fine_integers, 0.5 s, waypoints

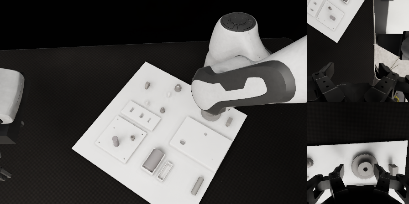R 569 -175 47, 0 -1 -100, -61 -79 1, 58. L 327 246 321, 0 -1 -100, -100 0 0, 85. Camera 156 5 771, 50 -1 -87, -2 -100 0
56876,-17513,4722,29654,-10030,46,5802,32699,24574,32148,22136,-22098,109,8495

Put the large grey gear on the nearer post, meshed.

55653,-18396,4981,29851,-9806,-38,5817,32702,24573,32150,22136,-22099,109,8494
